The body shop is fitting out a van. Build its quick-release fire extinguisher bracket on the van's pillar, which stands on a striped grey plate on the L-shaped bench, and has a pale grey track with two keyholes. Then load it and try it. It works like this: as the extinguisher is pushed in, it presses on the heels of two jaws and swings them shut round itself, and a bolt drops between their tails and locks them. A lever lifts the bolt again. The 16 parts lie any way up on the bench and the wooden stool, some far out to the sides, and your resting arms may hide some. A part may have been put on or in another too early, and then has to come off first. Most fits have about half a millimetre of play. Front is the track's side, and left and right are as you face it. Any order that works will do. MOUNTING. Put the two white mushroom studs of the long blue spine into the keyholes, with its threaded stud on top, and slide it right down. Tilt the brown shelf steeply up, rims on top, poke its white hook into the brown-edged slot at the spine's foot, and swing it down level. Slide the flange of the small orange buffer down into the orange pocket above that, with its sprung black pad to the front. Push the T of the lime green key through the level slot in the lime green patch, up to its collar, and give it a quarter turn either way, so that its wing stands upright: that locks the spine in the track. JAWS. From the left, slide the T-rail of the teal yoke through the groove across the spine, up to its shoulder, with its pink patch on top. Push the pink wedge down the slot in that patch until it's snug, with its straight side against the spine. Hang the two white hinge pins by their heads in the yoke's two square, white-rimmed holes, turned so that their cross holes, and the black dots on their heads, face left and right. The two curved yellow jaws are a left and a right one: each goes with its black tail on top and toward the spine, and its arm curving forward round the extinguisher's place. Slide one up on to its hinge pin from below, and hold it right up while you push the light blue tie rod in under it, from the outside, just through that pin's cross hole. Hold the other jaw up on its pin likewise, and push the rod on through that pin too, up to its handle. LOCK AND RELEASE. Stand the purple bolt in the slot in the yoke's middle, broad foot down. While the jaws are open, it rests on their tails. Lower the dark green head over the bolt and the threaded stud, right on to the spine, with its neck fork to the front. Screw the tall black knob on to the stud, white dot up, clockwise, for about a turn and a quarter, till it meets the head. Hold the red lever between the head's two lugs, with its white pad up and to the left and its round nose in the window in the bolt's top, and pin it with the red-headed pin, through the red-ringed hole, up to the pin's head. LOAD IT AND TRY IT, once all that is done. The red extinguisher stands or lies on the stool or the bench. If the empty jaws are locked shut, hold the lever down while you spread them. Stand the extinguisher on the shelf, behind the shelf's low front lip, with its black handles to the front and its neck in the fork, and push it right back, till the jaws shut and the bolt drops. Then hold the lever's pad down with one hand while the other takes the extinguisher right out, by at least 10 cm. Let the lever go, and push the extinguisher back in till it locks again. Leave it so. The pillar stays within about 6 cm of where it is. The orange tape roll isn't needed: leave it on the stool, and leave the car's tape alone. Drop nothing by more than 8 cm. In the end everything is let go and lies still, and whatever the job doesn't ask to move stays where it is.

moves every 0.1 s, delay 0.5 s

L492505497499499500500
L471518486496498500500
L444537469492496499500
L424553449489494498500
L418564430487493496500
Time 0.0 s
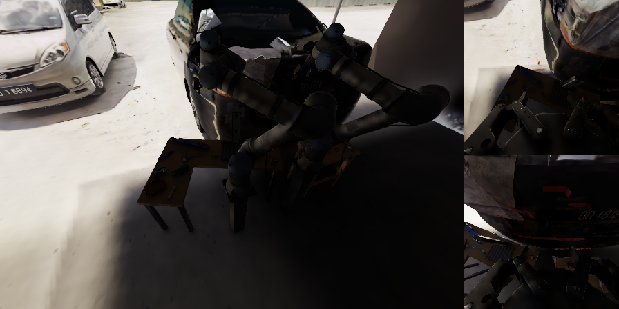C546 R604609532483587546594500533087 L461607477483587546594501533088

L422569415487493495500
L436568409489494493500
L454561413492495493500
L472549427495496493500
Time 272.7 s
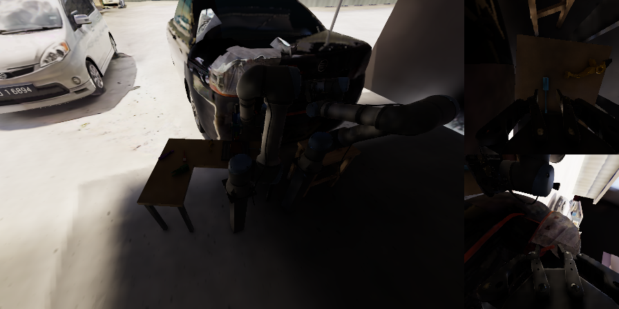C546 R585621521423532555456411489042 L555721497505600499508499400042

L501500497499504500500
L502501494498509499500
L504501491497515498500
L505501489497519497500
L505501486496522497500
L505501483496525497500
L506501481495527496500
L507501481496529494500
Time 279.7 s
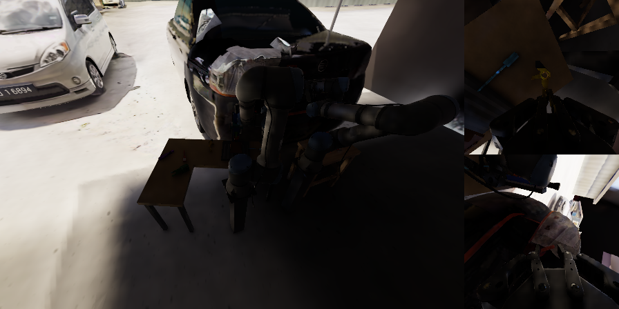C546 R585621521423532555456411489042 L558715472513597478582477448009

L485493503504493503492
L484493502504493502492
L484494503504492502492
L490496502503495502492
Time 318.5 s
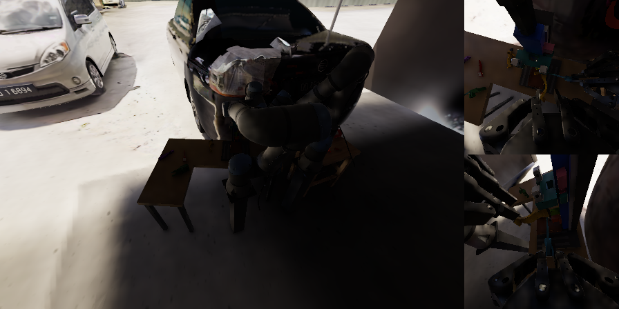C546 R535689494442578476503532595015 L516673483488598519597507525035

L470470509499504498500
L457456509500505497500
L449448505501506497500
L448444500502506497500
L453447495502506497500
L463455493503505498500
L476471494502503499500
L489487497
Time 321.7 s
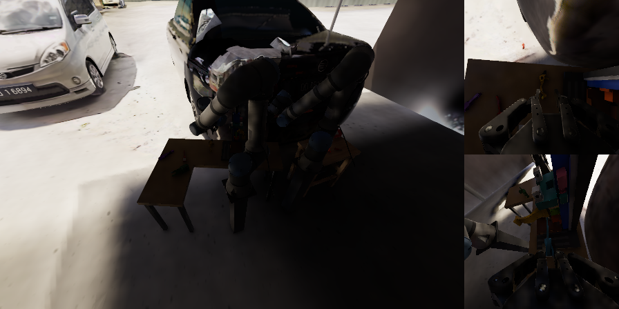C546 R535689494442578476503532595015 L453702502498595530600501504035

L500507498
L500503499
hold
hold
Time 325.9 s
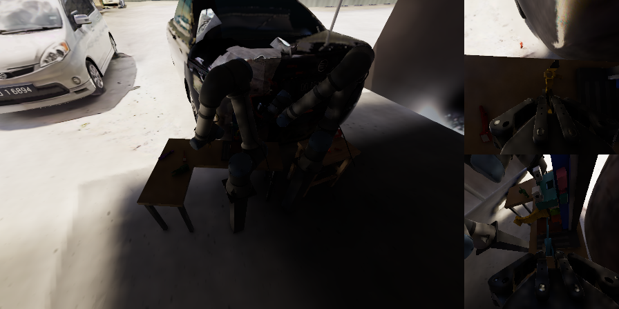C546 R535689494442578476503532595015 L450722502500594533600500501009

L513493493499503500492
L514492492
L514493492499502500492
L513492492499502500492
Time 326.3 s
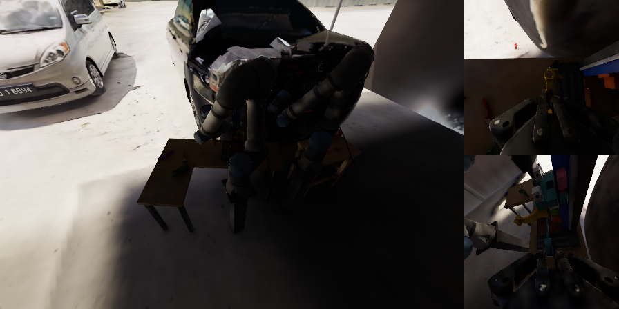C546 R535689494442578476503532595015 L463707495503595530600499494009

L513492492
L513492493499502500492
L514495492499502500492
L515498492499503500492
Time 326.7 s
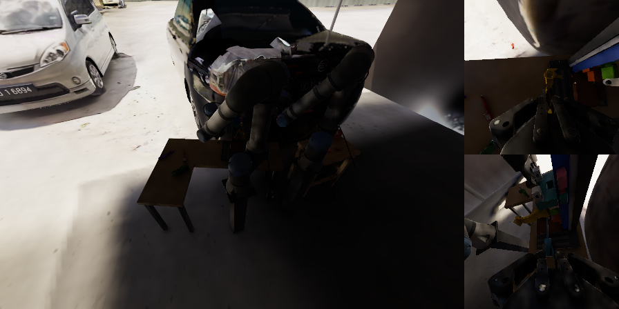C546 R535689494442578476503532595015 L469703492503596529600499490009

L515499491499503500492
L515499491
L515499491499502500492
L515499491499503500492
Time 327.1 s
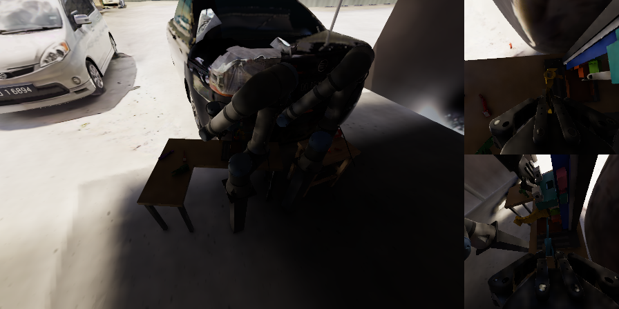C546 R535689494442578476503532595015 L474700489504596528599499488009

L515499492499503500492
L513499492
L510500495
L509501496500501500492
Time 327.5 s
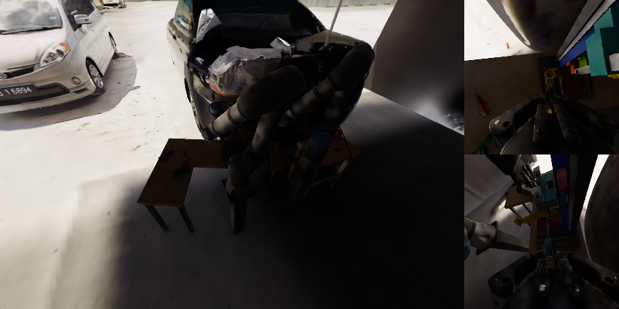C546 R535689494442578476503532595015 L478700486505596527599499485009

L509502498499502500492
L510502498
L509502499499502500492
L508503499
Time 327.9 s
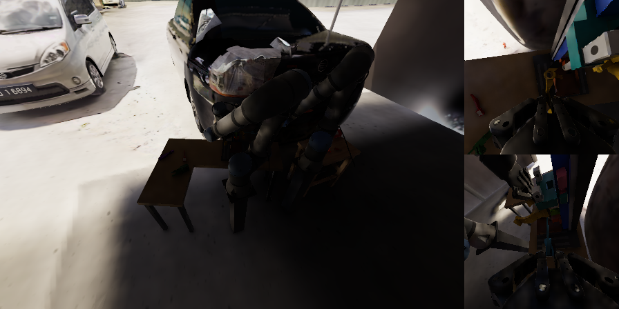C546 R535689494442578476503532595015 L483699484506596526598499482009

L507502499
L507502498500501500492
L507502498
L506502499
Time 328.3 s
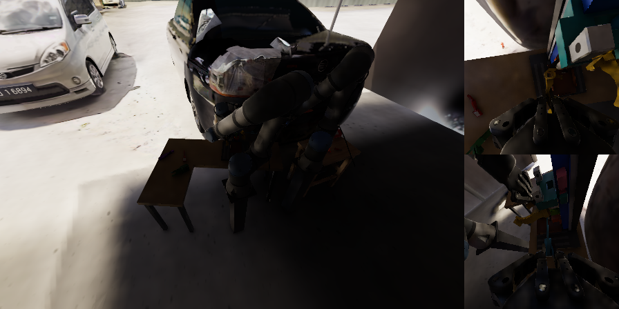C546 R535689494442578476503532595015 L486700483506597525598499481009

L505502500500501500492
L503501499
L502501500
L501500502
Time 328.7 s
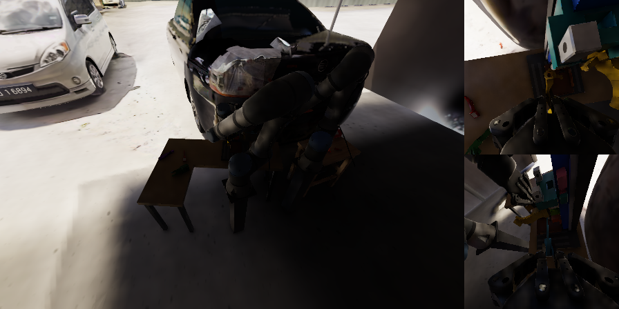C546 R535689494442578476503532595015 L489700482506597525598499479009

L501500503
L500500504
L500500503
L500500503
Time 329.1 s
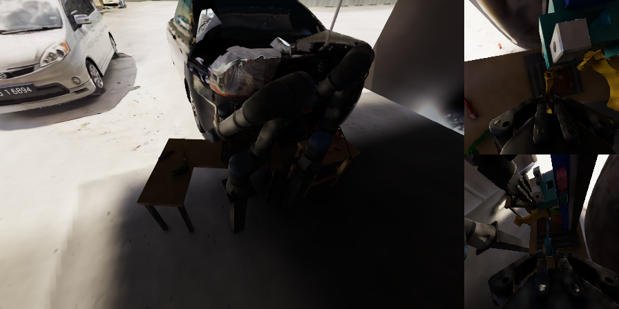C546 R535689494442578476503532595015 L490701482507597525598499478009

L500499503
L501500503
L500500503
L500500503
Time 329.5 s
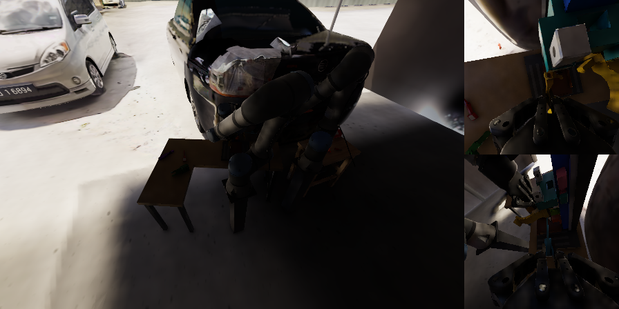C546 R535689494442578476503532595015 L490701483507597524598499478009

L500499503
L500500503
L500500503
L500500502
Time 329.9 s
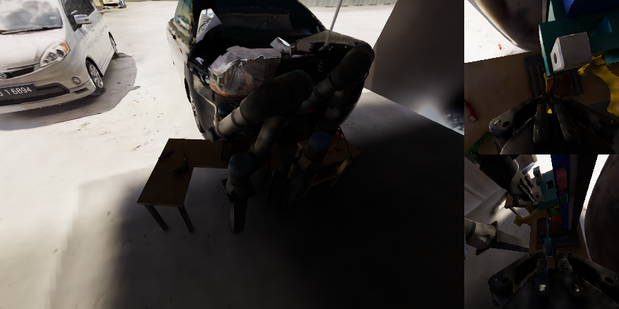C546 R535689494442578476503532595015 L491701484507597524598499478009

hold
hold
hold
hold
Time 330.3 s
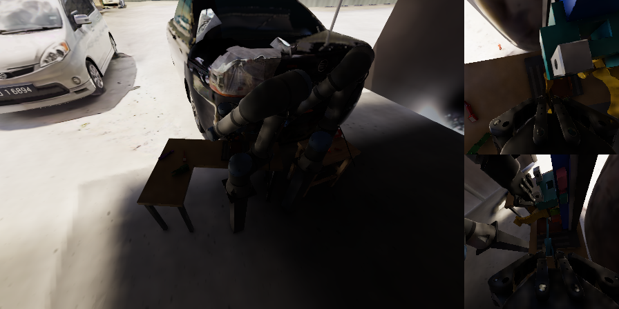C546 R535689494442578476503532595015 L491701485507597524598499478009

L500499500
L500498500
L500497500
L500497500
L500497500
hold
L500498500
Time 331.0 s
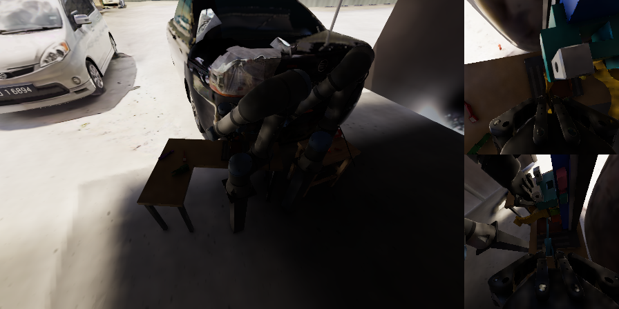C546 R535689494442578476503532595015 L491701486507597525598499478009

L500498500
L500498500
L500498500
L500498500
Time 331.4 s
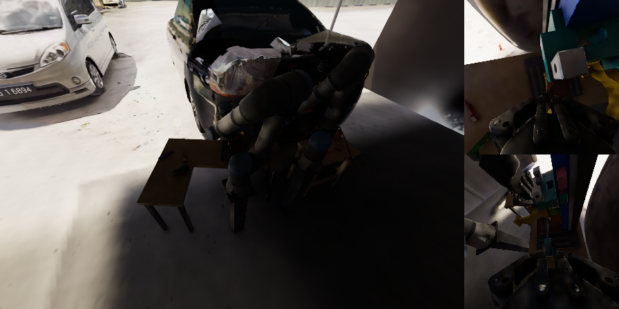C546 R535689494442578476503532595015 L491700486507597525598499478009

hold
L500498500
L500498500
L500497500
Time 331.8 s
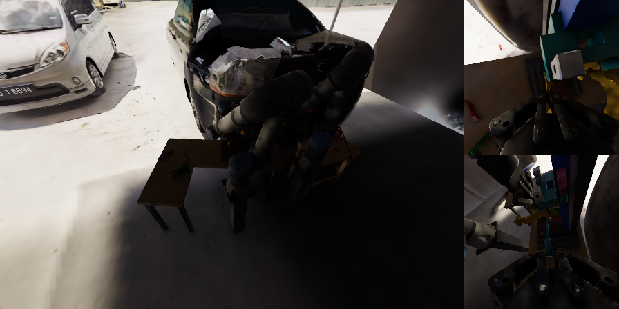C546 R535689494442578476503532595015 L491699486507597525598499478009

L500498500
L500498500
L500498500
L501497499
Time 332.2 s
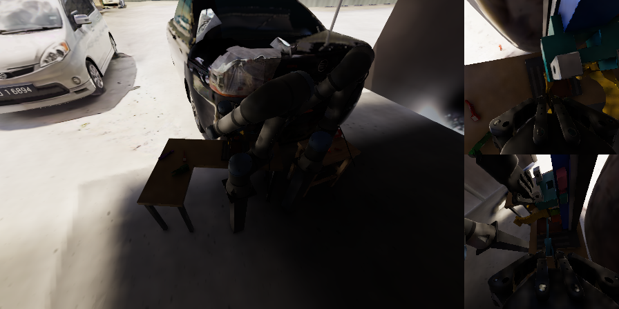C546 R535689494442578476503532595015 L491699486507597525598499478009

L501497499
L500497500
L500497500
L500497500
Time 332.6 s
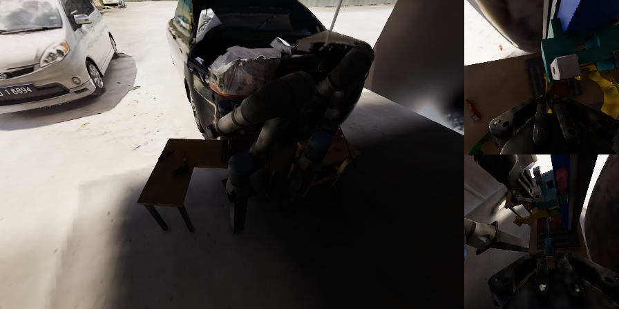C546 R535689494442578476503532595015 L490698486507597525598499478009

L500498500
L500498500
L500497500
L500497500
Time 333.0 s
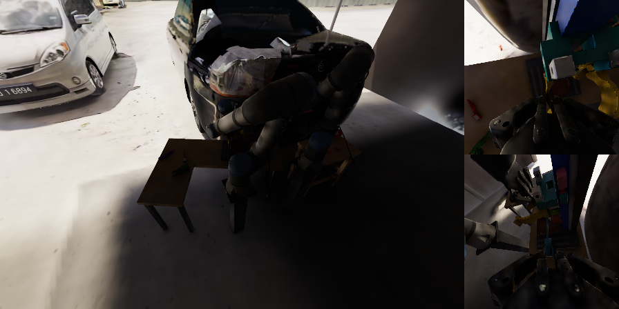C546 R535689494442578476503532595015 L491697486507597525598499478009

L500497500
L500498500
L500497499
L500497500
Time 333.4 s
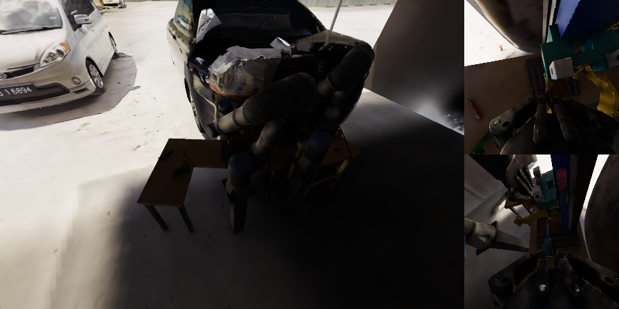C546 R535689494442578476503532595015 L491696486507597525598499478009

L500497500
L500498500
L500498499
L500497500
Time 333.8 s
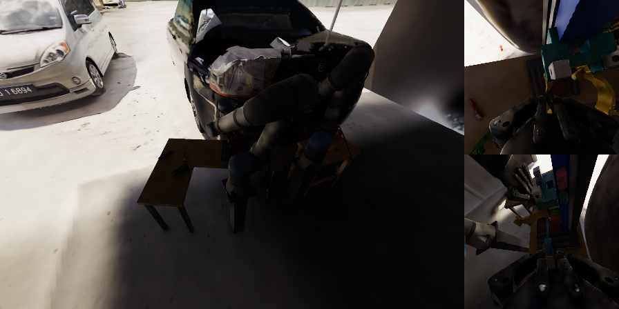C546 R535689494442578476503532595015 L491695486507597525598499478009

L500497500
L500497500
L500498500
L500497500
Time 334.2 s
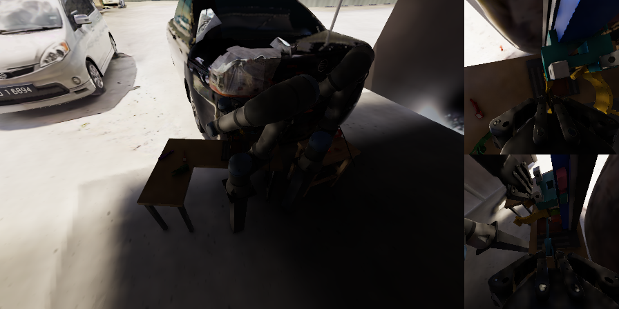C546 R535689494442578476503532595015 L491694486507597525598499478009

L500497500
L500497499
L500498500
L500498500
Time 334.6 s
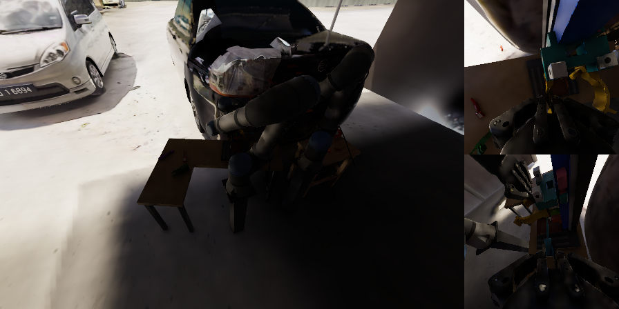C546 R535689494442578476503532595015 L491693486507597525598499478009

L500497500
L500497500
L500497500
L500498500
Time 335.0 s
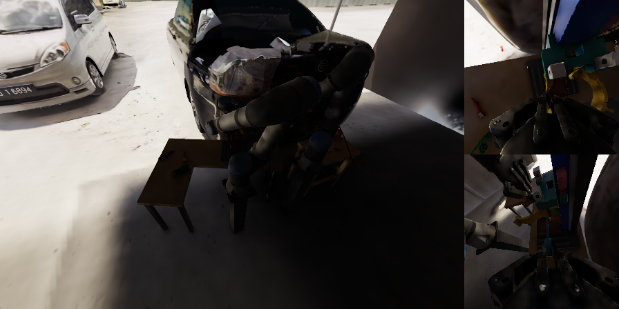C546 R535689494442578476503532595015 L491692486507597525598499478009

L500497499
L500497500
L500497500
L500498500
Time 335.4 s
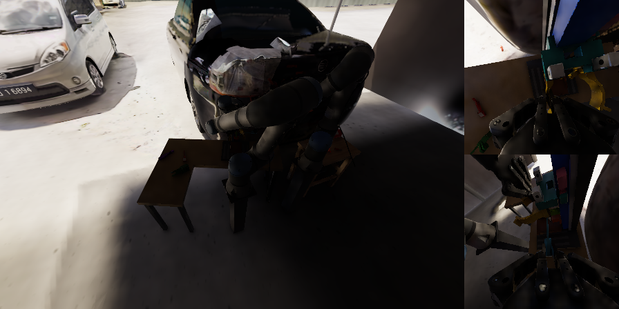C546 R535689494442578476503532595015 L491691486507597525598499478009

L500498500
L500497500
L500497500
L500497499
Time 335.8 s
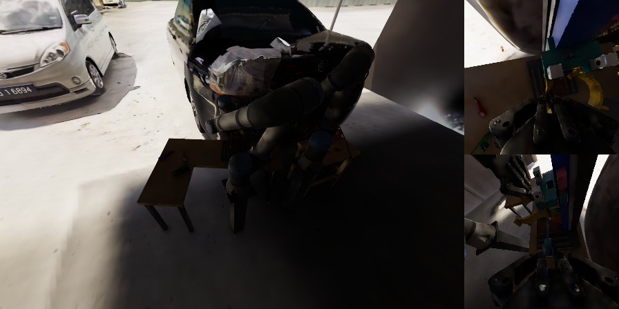C546 R535689494442578476503532595015 L491690486507597525598499478009

L500497500
L500497500
L500498500
L500498500
